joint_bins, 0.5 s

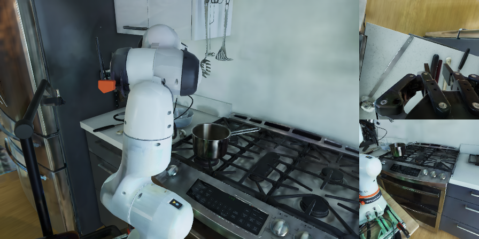R joints 29 7 31 -103 25 113 12, 576 -240 208, 30 36 -88, 73 51 46, 30. Camera -466 156 645, 80 -44 -41, -48 -88 0

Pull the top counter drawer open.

146 121 139 101 83 167 144 86
